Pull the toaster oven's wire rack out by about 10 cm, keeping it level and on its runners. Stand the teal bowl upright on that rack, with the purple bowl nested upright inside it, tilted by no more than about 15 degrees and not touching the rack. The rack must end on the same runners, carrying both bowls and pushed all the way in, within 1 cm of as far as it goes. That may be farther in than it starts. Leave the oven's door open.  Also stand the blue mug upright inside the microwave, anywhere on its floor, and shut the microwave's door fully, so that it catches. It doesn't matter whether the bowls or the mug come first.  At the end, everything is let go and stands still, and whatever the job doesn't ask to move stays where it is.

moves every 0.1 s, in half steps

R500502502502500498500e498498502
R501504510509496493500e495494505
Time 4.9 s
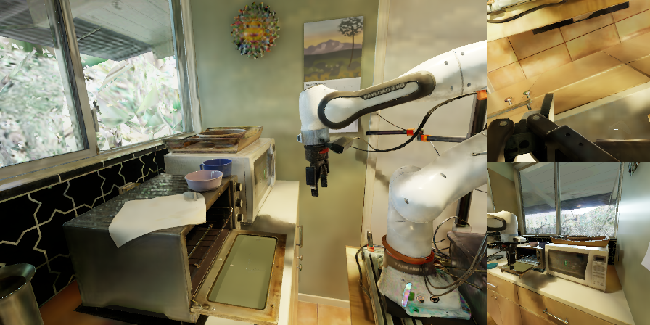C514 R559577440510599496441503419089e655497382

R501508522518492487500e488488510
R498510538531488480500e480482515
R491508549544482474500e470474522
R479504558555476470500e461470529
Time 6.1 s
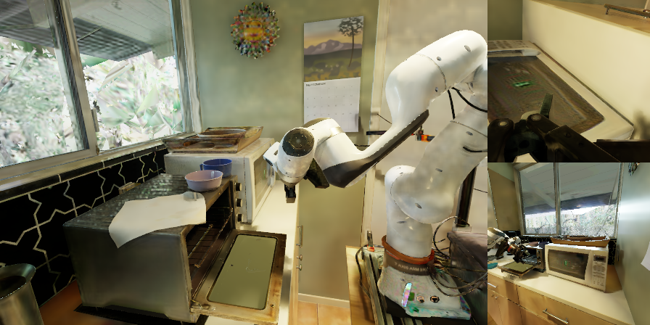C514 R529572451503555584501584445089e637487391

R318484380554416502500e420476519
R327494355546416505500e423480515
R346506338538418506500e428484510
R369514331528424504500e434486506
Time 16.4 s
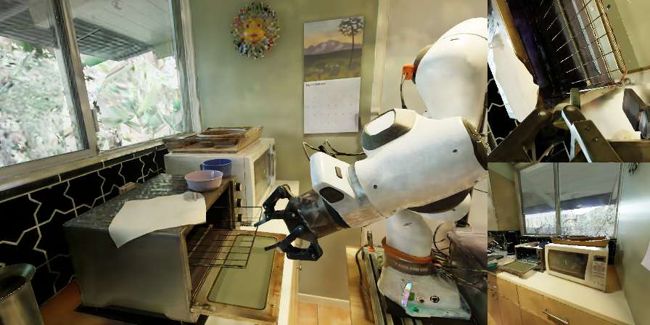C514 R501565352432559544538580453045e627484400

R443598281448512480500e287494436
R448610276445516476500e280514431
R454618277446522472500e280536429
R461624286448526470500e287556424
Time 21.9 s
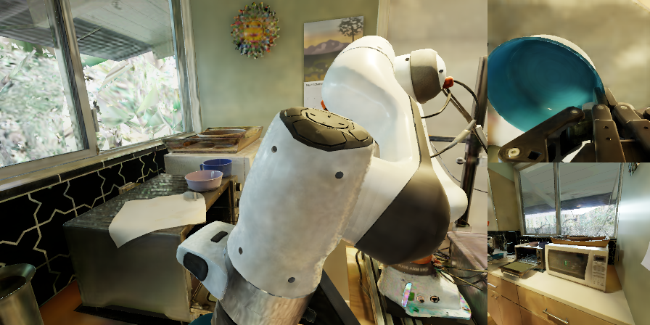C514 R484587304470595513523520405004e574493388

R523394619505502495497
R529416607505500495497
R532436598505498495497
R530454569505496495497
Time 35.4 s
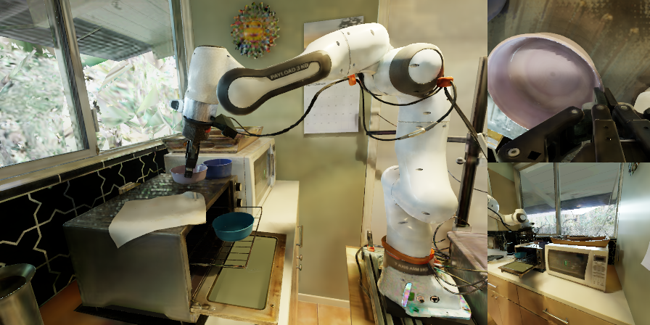C514 R453548415471595515517521404004e593484406

R585478444
R595484443500506498497
R608488437500508498497
R595488445500508498497
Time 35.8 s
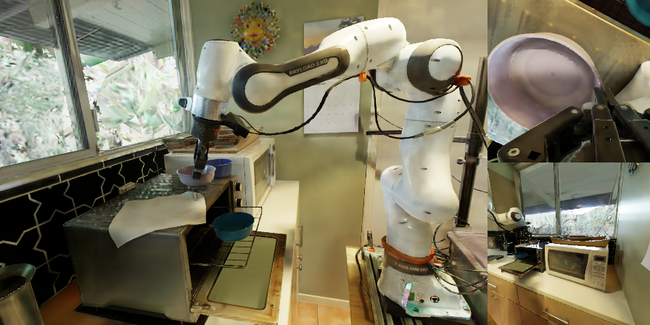C514 R462547407472595516518521404004e600482404

R599488444498506498497
R603488445498506498497
R608490439498508500497
R595490445496508499497
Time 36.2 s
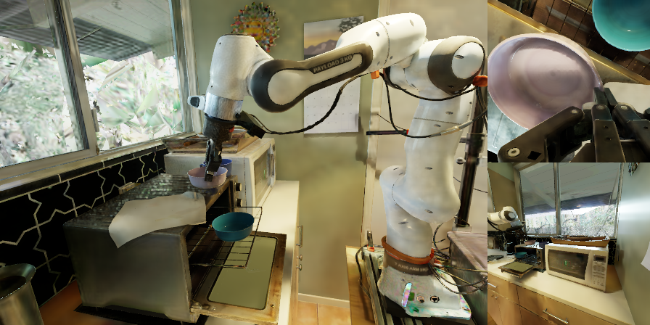C514 R471547400472595517518522404004e609482402

R599490444496508499497
R604492441496506499497
R609494435496506499497
R595494445496508499497
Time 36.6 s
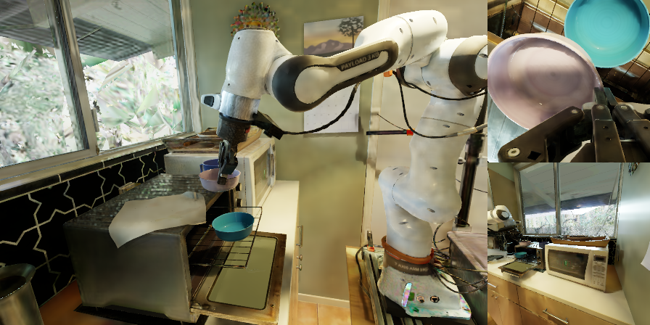C514 R481547392473595517519522404004e617482401

R587514448496508499497
R580534449496508499497
R572548448496508497497
R549564457496506499497
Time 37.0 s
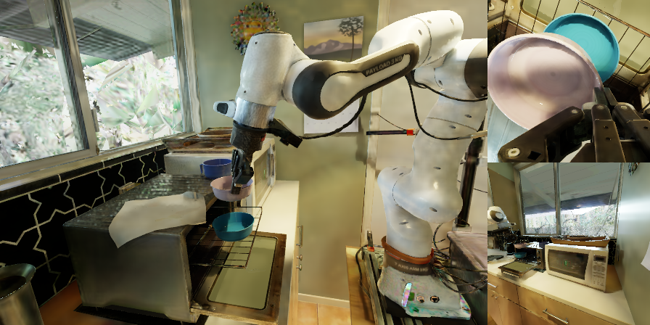C514 R489553386475595517519522404004e623482400

R527572466496506501497
R514574476495506503497
R509560483495508503497
R502550488497508504497
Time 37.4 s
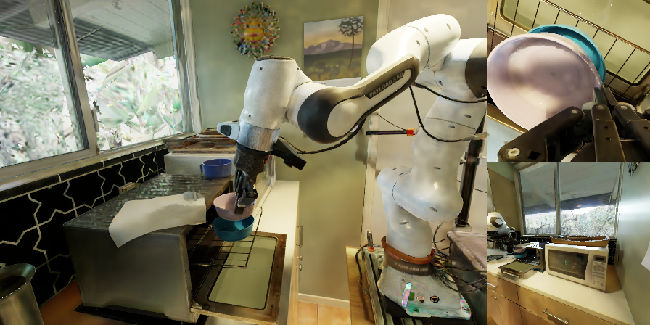C514 R490563383475595516519521404004e622482399

R499540492497506504497
R497532495500506502497
R498526500500506502497
R498520500502506502497
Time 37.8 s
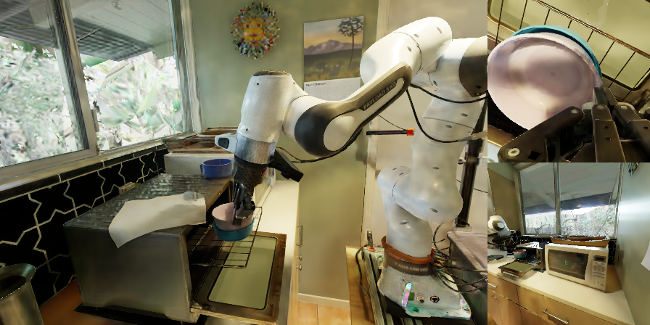C514 R488570382475596514519519404004e619482400

R500510502501506504497
R502506502501508504497
R506506503501508504497
R505508505501508504497
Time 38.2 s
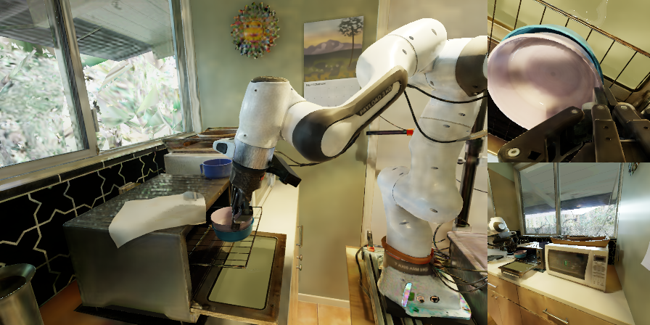C514 R487573382475596514519519404004e617482400

R505512505503506505497
R505508505504506503497
R508502503502506502497
R508496503501506504497
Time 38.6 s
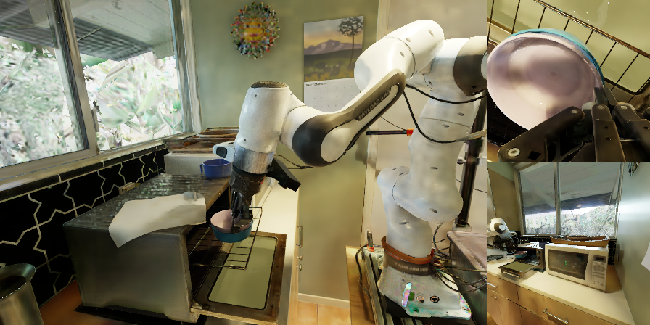C514 R487575382475596515519520404004e616482400

R508494503501508504497
R508494503501508504497
R510494503502506502497
R510494503502506502497
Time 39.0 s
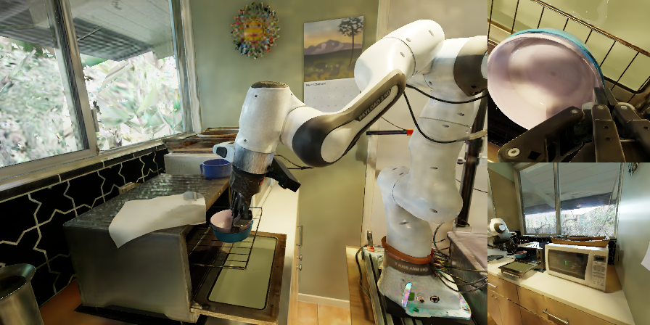C514 R487575382474596515517520403004e616482400

R510494503
R510494503
R508494503
R506496503
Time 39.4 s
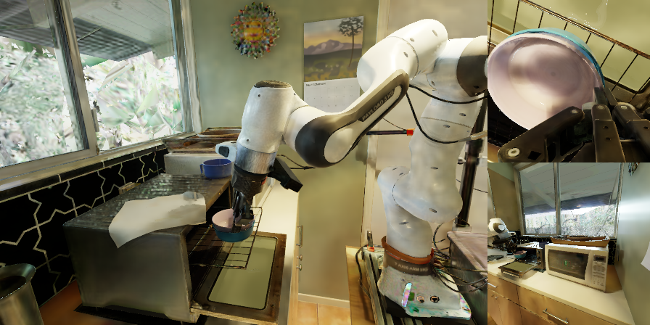C514 R488574382474595516515520403004e617482399

R502496502
hold
hold
hold
hold
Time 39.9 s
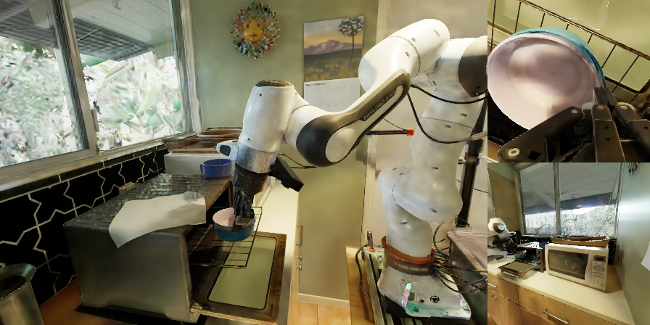C514 R488574382474595516515520403004e618482399

R500502500500498498532
R500502500500498498532
R500502500500498498530
R500502500500498498520
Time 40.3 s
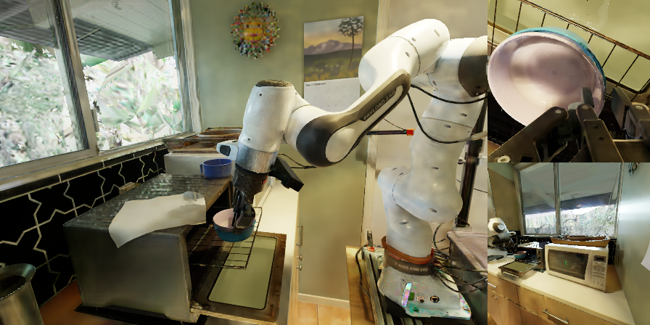C514 R488574382474595516515520403030e618482399

R498502500500498500510
R498500500
hold
hold
hold
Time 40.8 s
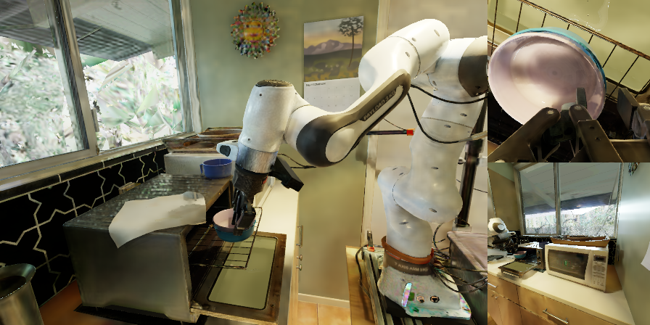C514 R488574382474595516515521403036e618482399

hold
hold
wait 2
R507474495
R518446490498502500500
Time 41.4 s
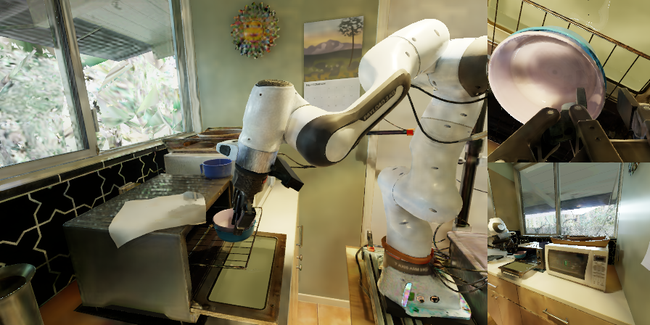C514 R488573382474595516516521403036e619482399

R543442496489514504500
R568446502480526509500
R588464509472536512500
R601482517470542514500
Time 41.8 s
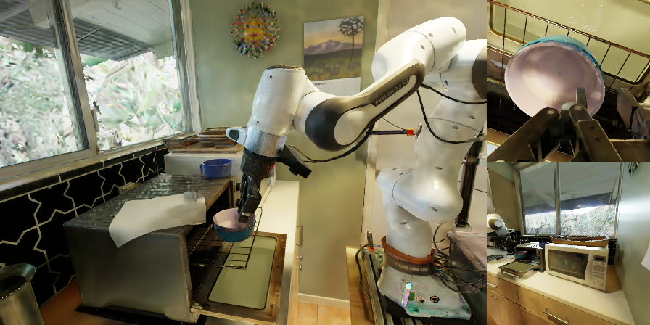C514 R493566383471595512505514401036e628483399

R600518521471542516500
R592546522473540516500
R573552515478532515500
R555568512484526512500
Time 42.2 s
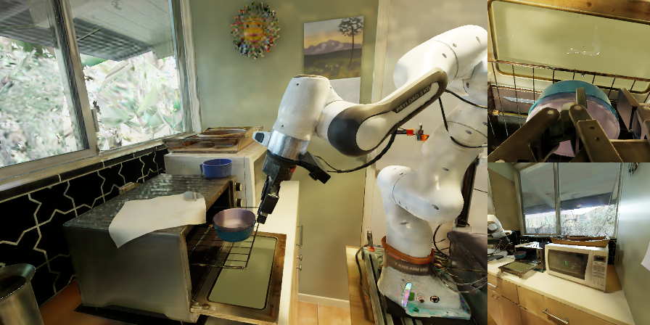C514 R504571388468594509489505401036e641487400

R539576508488520510500
R531588507491518509500
R524568502491514507500
R508560503493512507500
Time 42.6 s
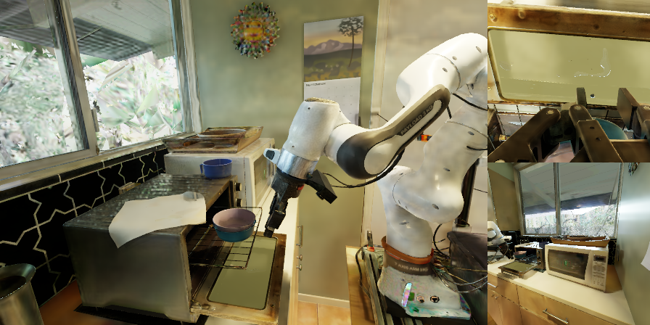C514 R508583390465593509483503402036e643488399

R489556504495512509500
R473542506497512510500
R462532509499510508500
R441520514501508510500
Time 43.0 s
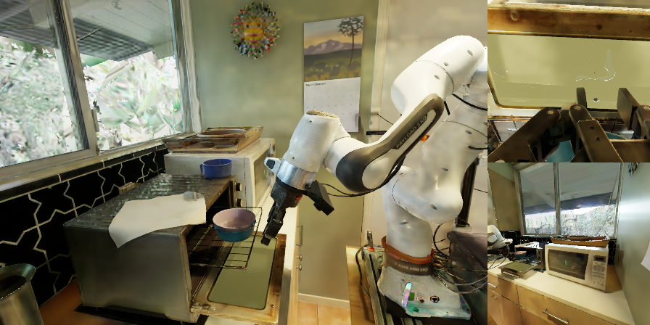C514 R506588391462592508481501402036e640487398

R425512517500506514500
R411510517502506516500
R402510518501506518500
R396510517501506518500
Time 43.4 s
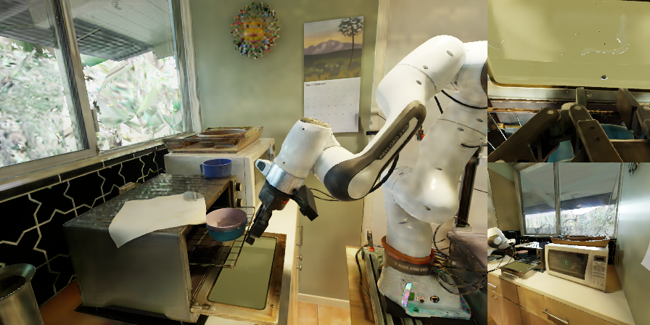C514 R494589395453588511481502402036e629484396

R392512516501506518500
R393512514499506518500
R391510514499506518500
R399508511496506516500
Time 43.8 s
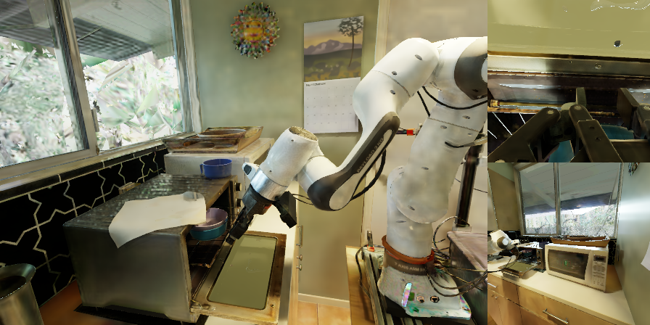C514 R481590399445583514480503402036e615483393

R408506509496504514500
R422504505495504509500
R433502502493504507500
R452498497493504505500
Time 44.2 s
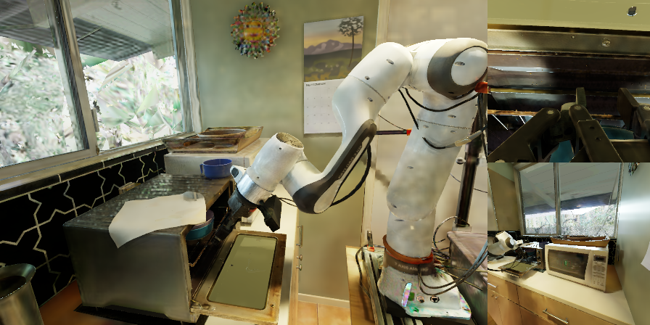C514 R471592401443581514480503402036e604483394

R469496493493504505500
R479494491493504503500
R487494492495504503500
R510472489495504503500
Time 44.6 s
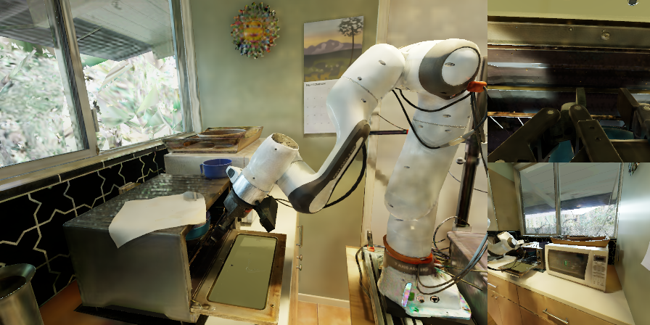C514 R469592401442581514480502402036e601483395

R530452486495504503500
R565426498497504504511
R597404514500502502511
R622394536502502502525
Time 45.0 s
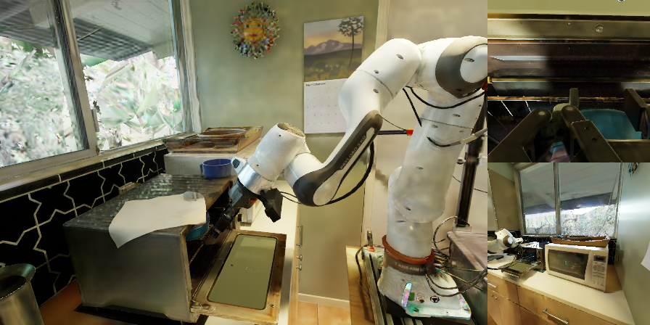C514 R474584401442580512479500402047e613483396

R638396551502502502516
R647404558500502500531
R649412560498502500521
R644414562496502497524
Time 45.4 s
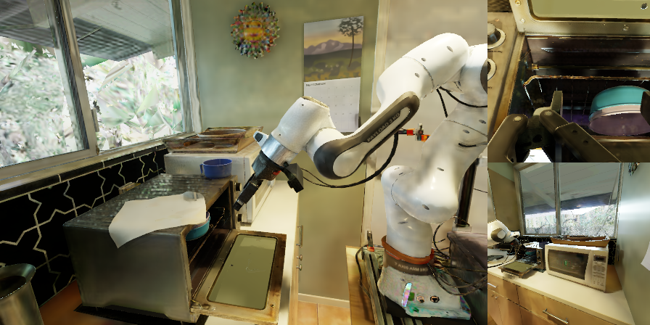C514 R490568411442580516477502403076e639487398

R639416561494500497515
R630418562493500495511
R622418563491500493505
R614420561490500488500
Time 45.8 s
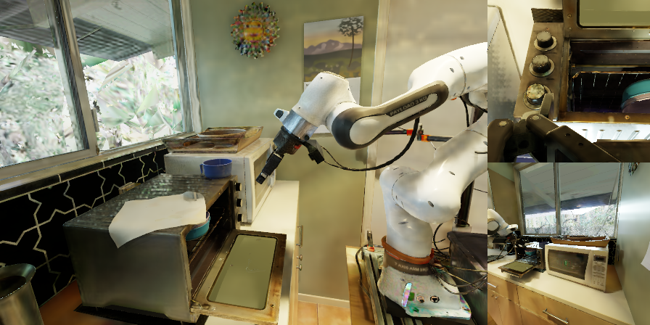C514 R508555424445582518473503404089e660498400

R608418563488500488500
R573442537489498490500
R542468516491496495500
R518494499495496495500
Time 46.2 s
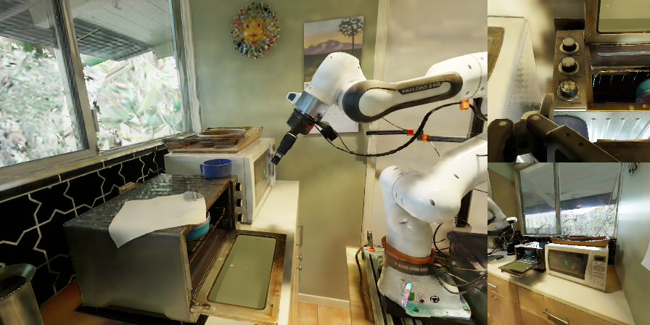C514 R518545431448584517472502404089e670505400

R507506491495496495500
R505508491495496495500
R503508490494496497500
R501504490494496497500
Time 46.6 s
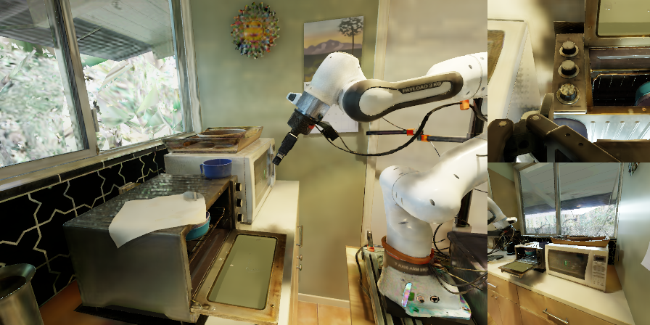C514 R519545431449584516473501404089e670505400

R501502492
R499500496
hold
hold
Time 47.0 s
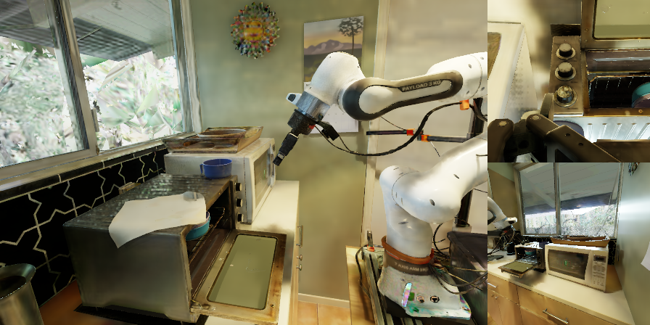C514 R519546431449585514474500404089e670505400

hold
hold
hold
hold
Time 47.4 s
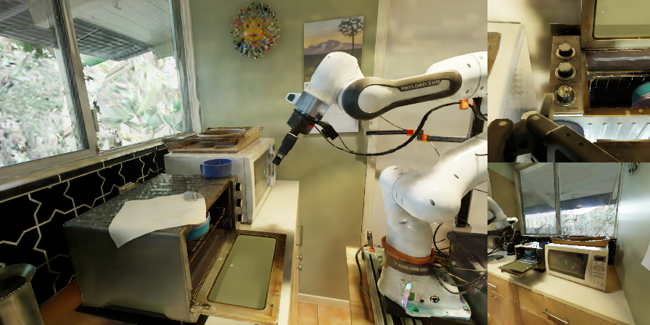C514 R519546431449585514474500404089e669505401

hold
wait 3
R498502514500504500500e497496495
R488506555502518502500e476480482
R476514618504536503500e444456467
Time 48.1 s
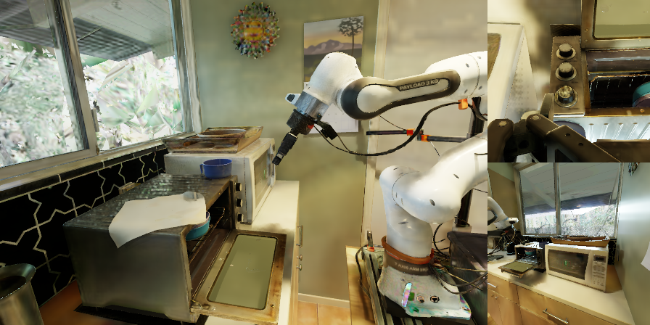C514 R518546433449585514471499404089e667504400

R469524696505558505500e404428451
R477540765509576505500e362408449
R483536712510560501500e382422464
R501548739510566501500e357420481
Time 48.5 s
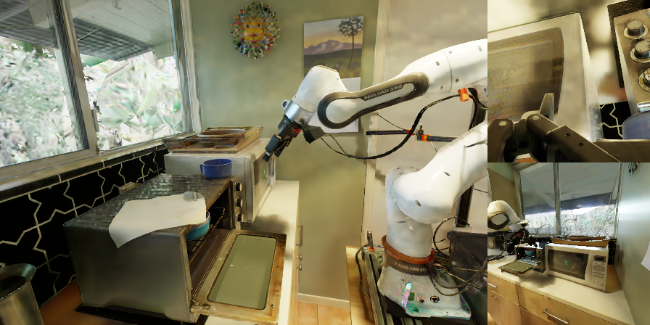C514 R517551464454584530444499417089e654494394

R529560767512572504500e340424505
R529546713510558503500e376444508
R562564736510560503500e360446530
R590576742510564503500e357456552
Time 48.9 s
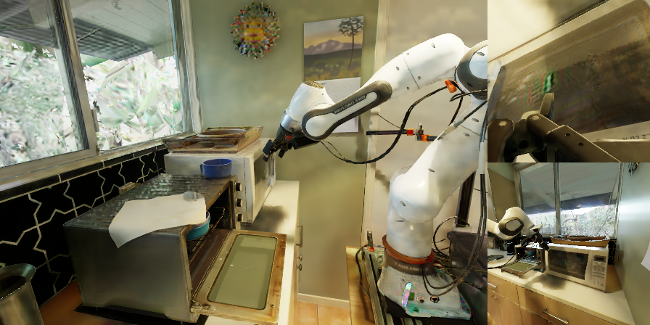C514 R525559498465582545421500438089e636486396

R573558687510550503500e390468544
R594570686508548503500e392476563
R600572669507544505500e404484573
R609570654507542505500e416490573
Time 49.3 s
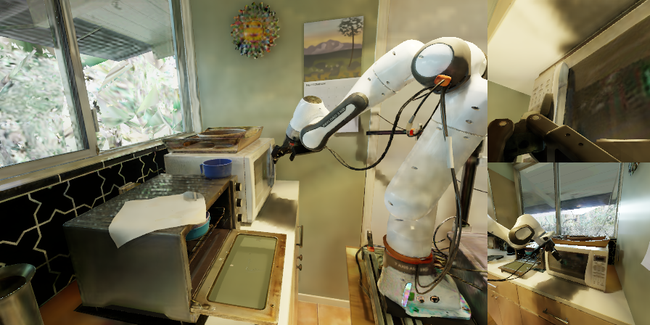C514 R538569523476581553409501458089e622482402

R588556616507532505500e436496561
R545532565505518505500e462498539
R510512528505508505500
R493496507506504503500
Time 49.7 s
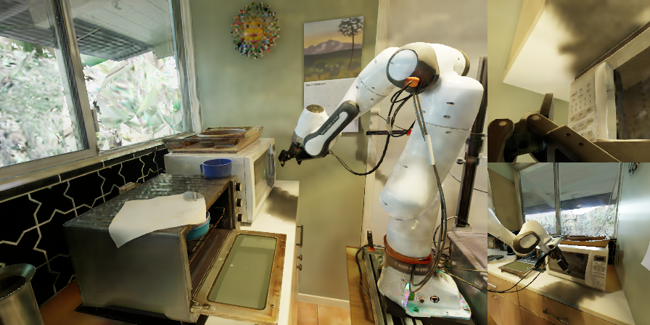C514 R550577537483580557405501470089e615482410

R492492501506502503500
R492492499
R494494497
R496494497
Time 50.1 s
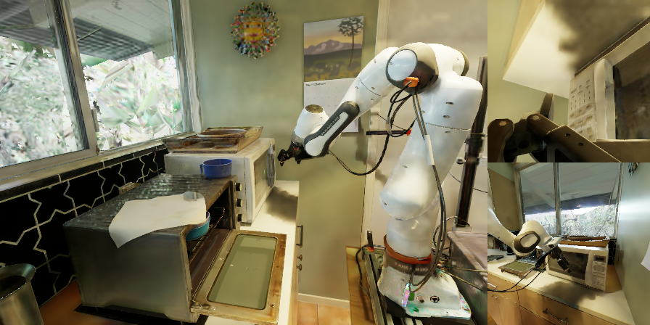C514 R550576538483580558404501471089e614482410

R498498498
hold
R501502496
R501502494
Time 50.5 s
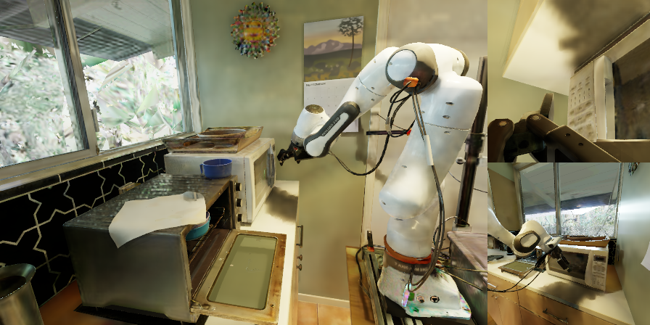C514 R549576538483579559404500471089e614482410

R501502494
R501502496
hold
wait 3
R490508525500496500500
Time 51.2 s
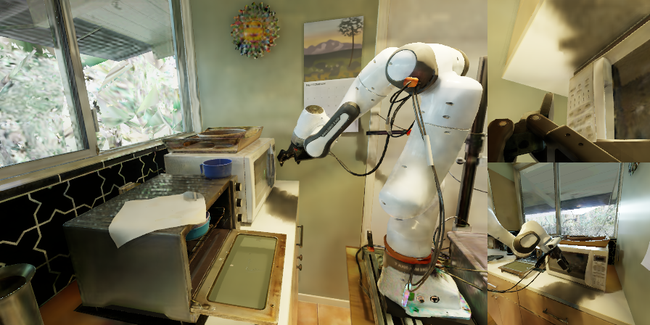C514 R549576538482579559404500471089e614482411

R479516549500490500500
R467528574500486500500
R456536595498484500500
R448542604498482498500
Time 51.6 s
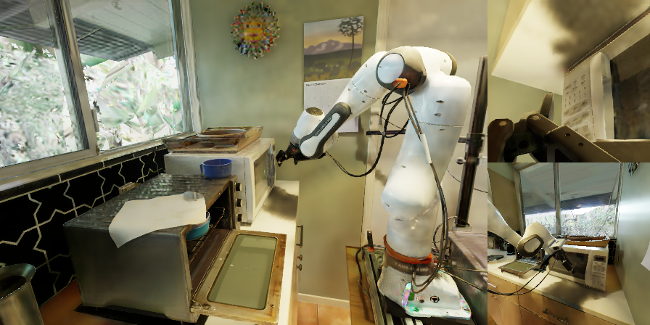C514 R547579544477579557406498466089e610482417

R455534586501486496500
R461530589503486494500
R469524588503488494500
R473520585503488494500
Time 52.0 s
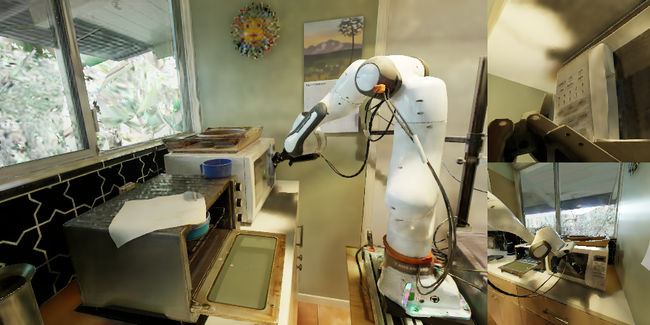C514 R542583555475579556408498462089e601485426

R482514580503490494500
R487512571501492496500
R495508562501494496500
R497506548
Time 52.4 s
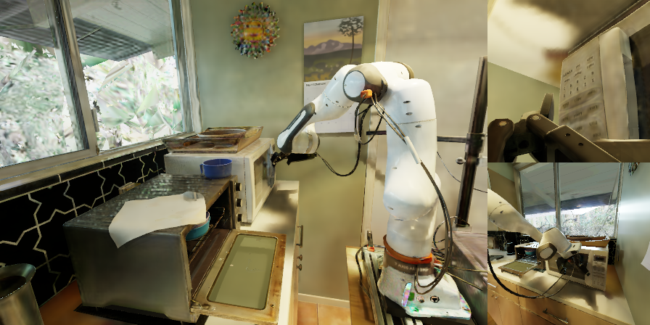C514 R542583564475578557408500460089e595487431

R496506538498498498500
R495506532496500497500
R496508530496502499500
R496508528
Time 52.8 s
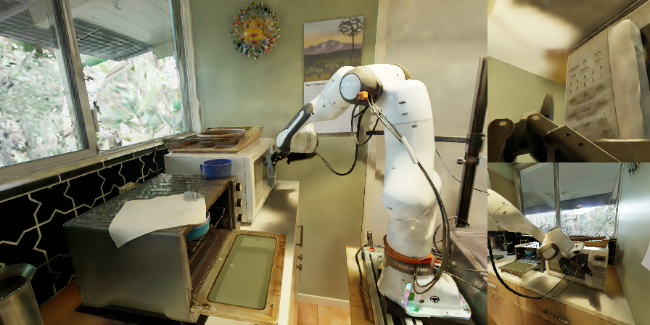C514 R543583567476578558408500461089e594489433

R500508526496512499500
R502508527496522499500
R499506522496522499500
R495506518496516497500
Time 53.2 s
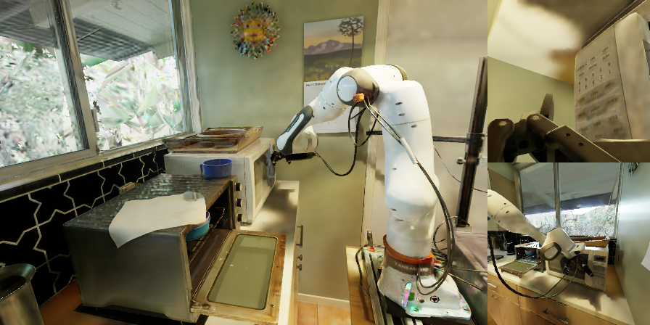C514 R544583569479578559405499468089e592489434

R498506516498508498500
R498504514
R496504514
R496504514
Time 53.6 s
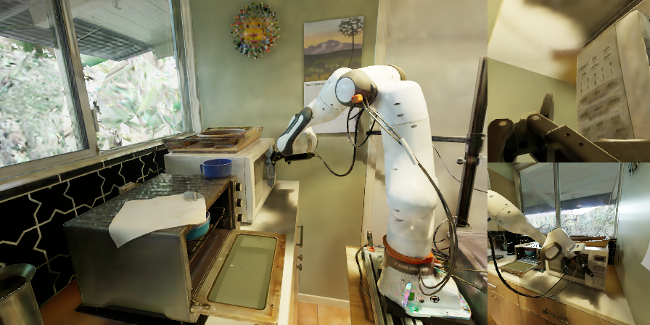C514 R544584570481578559404499471089e591490434

R498504512
R499504508
R499502504
R499502504
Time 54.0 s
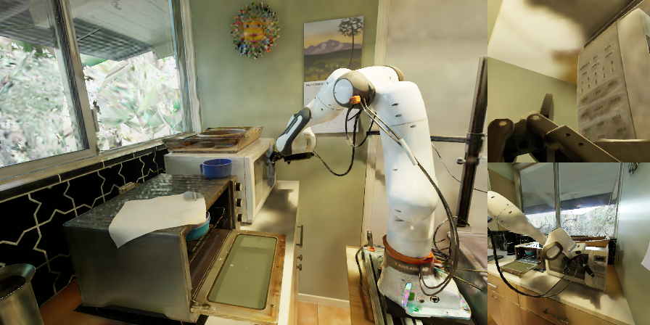C514 R543584571482579559404500471089e590490435

R499502504
R499502504
R499502504
R499502504
R499502504
R499502504
R499502504
R499502504
R519502495498506498500
R537500483498512498500
R563500469498518498500
